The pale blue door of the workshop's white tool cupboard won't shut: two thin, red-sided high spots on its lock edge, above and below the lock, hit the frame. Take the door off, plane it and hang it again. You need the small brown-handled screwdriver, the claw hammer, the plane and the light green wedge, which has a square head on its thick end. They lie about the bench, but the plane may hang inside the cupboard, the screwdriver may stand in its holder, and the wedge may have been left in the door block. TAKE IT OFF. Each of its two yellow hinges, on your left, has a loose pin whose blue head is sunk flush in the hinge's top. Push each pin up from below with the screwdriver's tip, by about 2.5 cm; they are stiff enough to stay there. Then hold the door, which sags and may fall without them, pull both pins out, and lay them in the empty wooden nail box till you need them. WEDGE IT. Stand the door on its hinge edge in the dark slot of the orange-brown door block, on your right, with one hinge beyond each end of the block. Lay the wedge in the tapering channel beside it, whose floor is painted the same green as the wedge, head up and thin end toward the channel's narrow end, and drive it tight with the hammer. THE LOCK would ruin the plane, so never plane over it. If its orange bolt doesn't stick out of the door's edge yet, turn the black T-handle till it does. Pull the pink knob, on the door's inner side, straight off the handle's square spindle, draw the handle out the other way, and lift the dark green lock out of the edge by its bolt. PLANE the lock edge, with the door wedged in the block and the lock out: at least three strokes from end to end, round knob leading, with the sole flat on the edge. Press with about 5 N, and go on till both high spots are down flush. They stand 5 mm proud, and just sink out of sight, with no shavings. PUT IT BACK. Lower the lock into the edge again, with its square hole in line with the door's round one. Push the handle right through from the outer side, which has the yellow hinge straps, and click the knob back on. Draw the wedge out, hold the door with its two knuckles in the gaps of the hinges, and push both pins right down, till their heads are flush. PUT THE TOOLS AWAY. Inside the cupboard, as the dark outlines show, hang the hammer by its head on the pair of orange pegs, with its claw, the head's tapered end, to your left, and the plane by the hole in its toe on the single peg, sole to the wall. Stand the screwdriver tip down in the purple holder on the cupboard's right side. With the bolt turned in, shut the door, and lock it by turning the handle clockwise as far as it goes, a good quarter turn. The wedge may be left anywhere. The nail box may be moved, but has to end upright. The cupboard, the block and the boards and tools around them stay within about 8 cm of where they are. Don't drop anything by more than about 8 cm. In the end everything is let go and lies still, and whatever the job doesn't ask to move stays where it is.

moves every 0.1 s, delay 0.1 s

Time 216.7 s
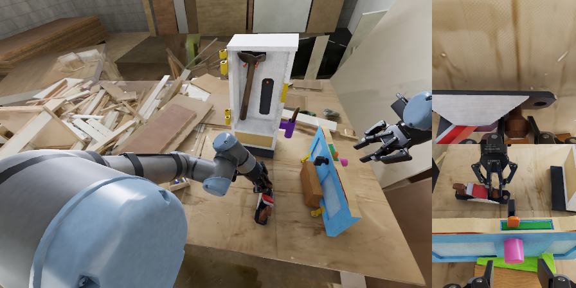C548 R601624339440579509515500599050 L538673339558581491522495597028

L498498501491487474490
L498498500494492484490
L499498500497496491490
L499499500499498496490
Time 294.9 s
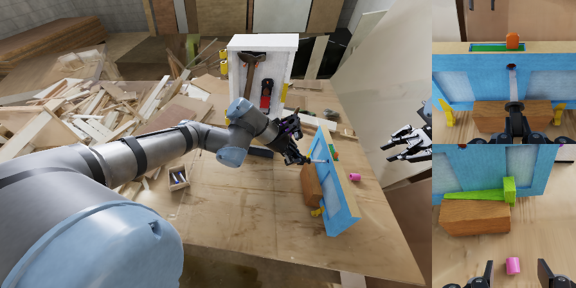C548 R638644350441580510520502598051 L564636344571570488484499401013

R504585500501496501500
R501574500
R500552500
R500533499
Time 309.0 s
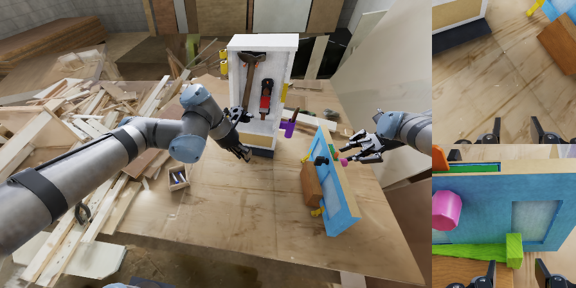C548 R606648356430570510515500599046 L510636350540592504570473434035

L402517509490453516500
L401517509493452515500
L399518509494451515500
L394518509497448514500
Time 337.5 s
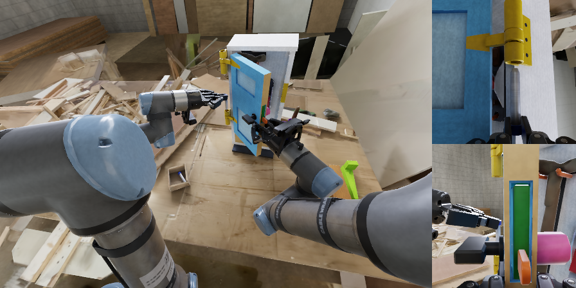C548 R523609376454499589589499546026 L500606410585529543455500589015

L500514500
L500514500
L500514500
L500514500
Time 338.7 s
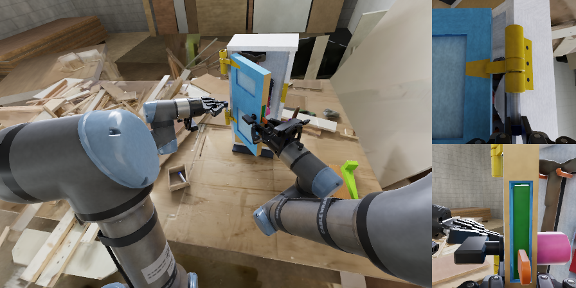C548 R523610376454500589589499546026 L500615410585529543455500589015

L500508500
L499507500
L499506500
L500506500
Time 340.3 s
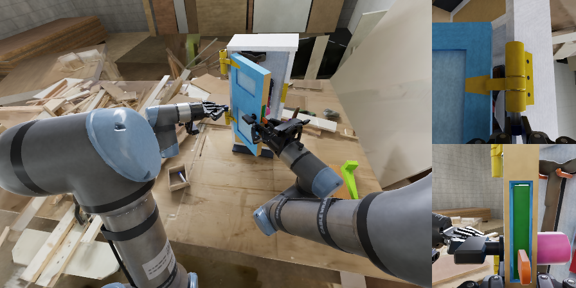C548 R523609376454499589589499546026 L500620410585529543455500589015

hold
hold
hold
L500500500500500500514
L500500500500500500509
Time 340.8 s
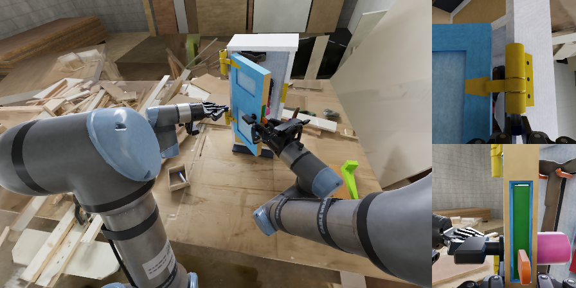C548 R523609376454499589589499546026 L500620410585529543455500589015

L500500500500500500509
L500500500500500500509
L500487500502500496507
L500475501505500492500
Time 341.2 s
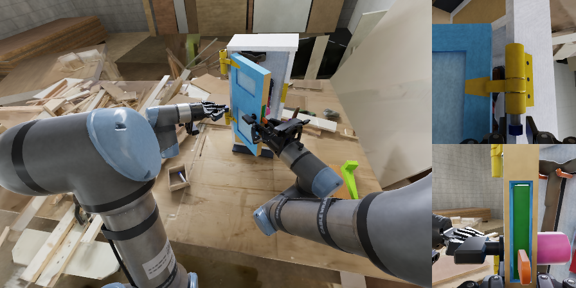C548 R523609376454499589589499546026 L500620410585529543454501589024

L500475501505500492500
L500479501504500494500
L500488500503500496476
L500494500501500498476
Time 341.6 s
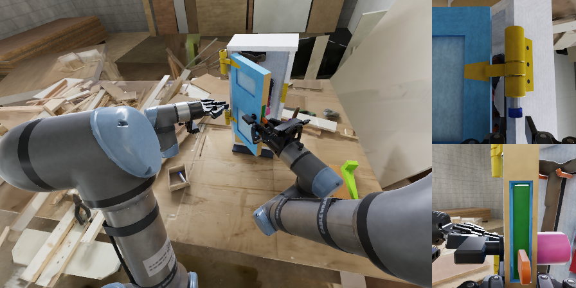C548 R523609376454499589589499546026 L500615410587523544454500589024

L500497500501500499476
hold
L499502501500500500487
L499505501
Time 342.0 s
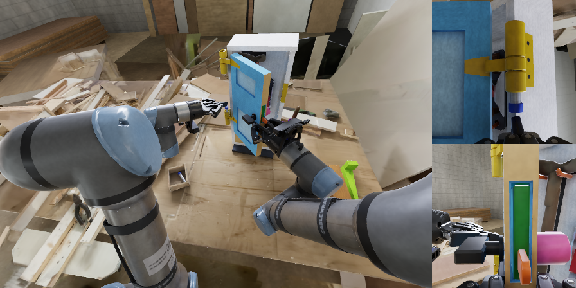C548 R523609376454499589589499546026 L500614410587521545454500589000

L500512500
L500517500
L500519500
L500521499
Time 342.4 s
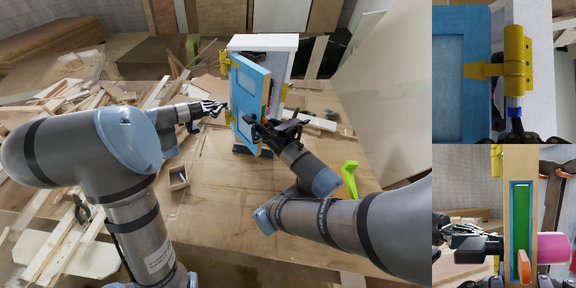C548 R523609376454499589589499546026 L500616410587521545454500589000

L500518499
L500515499
L500511500
L500507500
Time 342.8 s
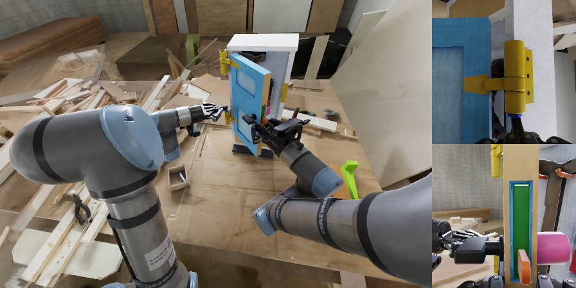C548 R523609376454499589589499546026 L500620410587521545454500589000

L500505500
L500503500
L500503500
L500502500
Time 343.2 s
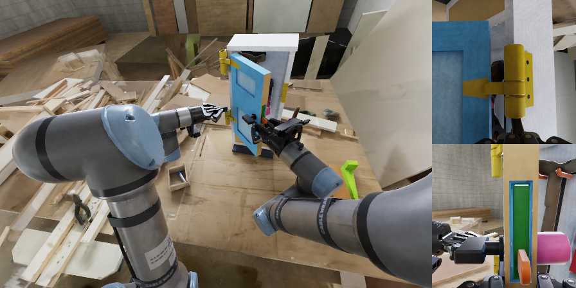C548 R523609376454499589589499546026 L500621410587521545454500589000

L500502500
L500502500
L500502500
L500502500
L500502500
L500502500
L500502500
L500498499
L499493499
L484486492
L469480484
L450483473493498502532
L435488464485497503532
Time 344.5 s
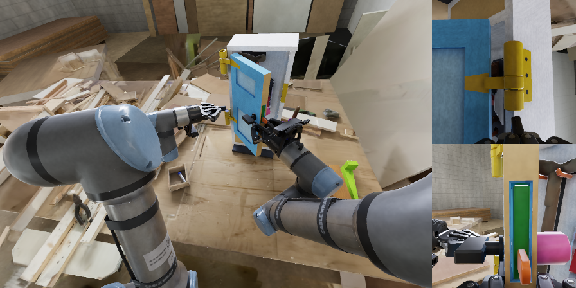C548 R523609376454499589589499546026 L497619408587521545454501589000

L433503462469493506532
L445509465467492506532
L446523461451488509520
L444534456438482513506
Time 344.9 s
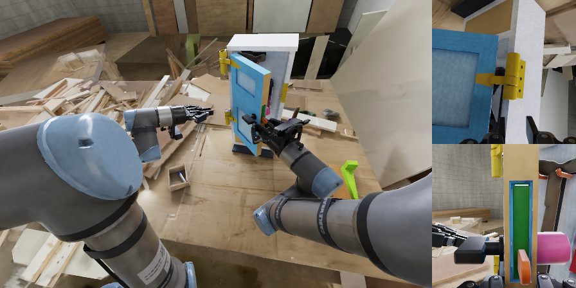C548 R523609376454499589589499546026 L482618402584533544450515585029

L440542451428476516500
L435545447423468521500
L432547444422461525500
L430547443426454529500
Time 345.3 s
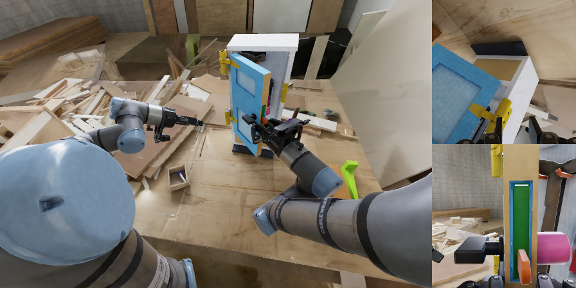C548 R523609376454499589589499546026 L468628392571563531433548556032

L429546444430448534500
L429545445437443539500
L428545446443440544500
L439555455454449540500
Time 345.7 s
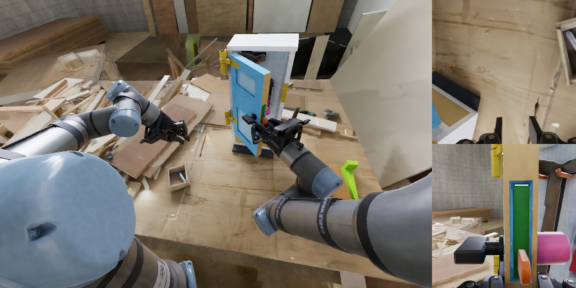C548 R523609376454499589589499546026 L451640379542590507410543492032

L449565464465458535500
L466565476477472524500
L479562485487483515500
L490546490493491508500
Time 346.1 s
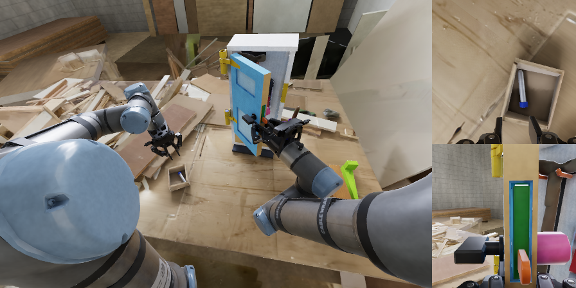C548 R523609376454499589589499546026 L438654370516598486414507450032

L496530494496496504500
L499517496498498502500
L500508497
L500504498
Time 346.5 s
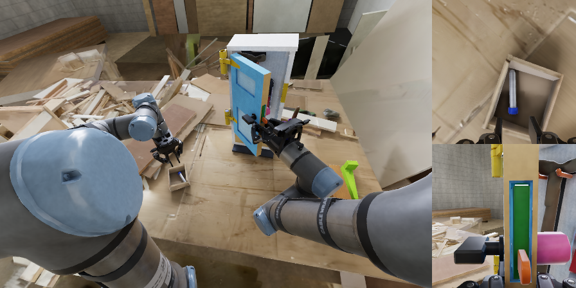C548 R523609376454499589589499546026 L437663369512598483417500445032

L500502498
L500501498
hold
hold
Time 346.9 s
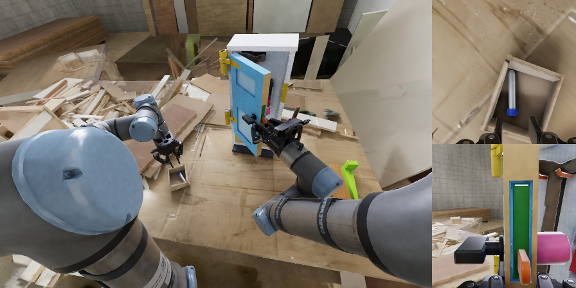C548 R523609376454499589589499546026 L437664368511598482417500444032

hold
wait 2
L500508501500500500489
L499516503500500500489
L498525504500500500489
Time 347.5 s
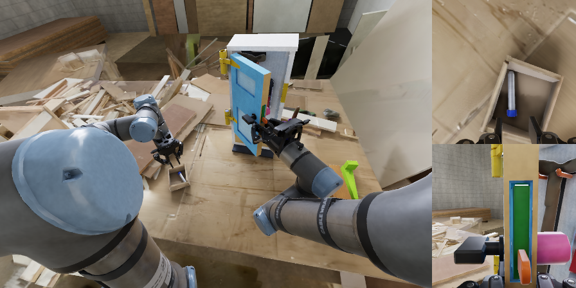C548 R523609376454499589589499546026 L437664368511598482417500445032

L497532505
L497526504
L498519503
L498515501
